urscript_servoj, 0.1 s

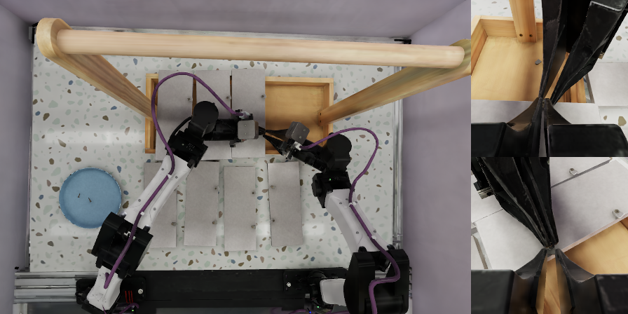R joints 1 111 54 32 -55 -20, 444 -157 86, 49 84 -24, 86 -51 -2, 9. L joints -32 142 107 14 56 15, 452 -136 97, 1 -98 -20, -100 -2 4, 5. Camera 378 -20 900, 1 -6 -100, -2 -100 5
servoj([0.0236, 1.9405, 0.9415, 0.5610, -0.9682, -0.3482]) # right
rq_move(229) # right
servoj([-0.5571, 2.4795, 1.8622, 0.2509, 0.9737, 0.2678]) # left
rq_move(242) # left

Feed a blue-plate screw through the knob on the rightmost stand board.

rq_move(243) # right
servoj([-0.5565, 2.4923, 1.8655, 0.2517, 0.9770, 0.2689]) # left
rq_move(255) # left
